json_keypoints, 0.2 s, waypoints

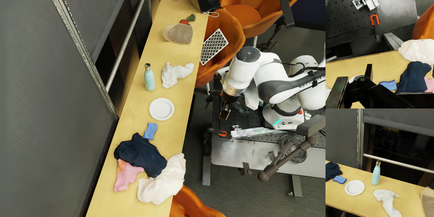R 338 159 494, 0 9 -100, 20 98 9, 88. Camera 520 635 1394, 9 -44 -89, -99 -17 -1
{"arm": {"points": [338.3, 148.3, 613.4, 327.5, 106.4, 489.2, 348.6, 211.5, 498.5]}}

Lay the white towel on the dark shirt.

{"arm": {"points": [417.8, 116.7, 597.2, 411.8, 82.7, 470.3, 415.9, 188.8, 487.2]}}
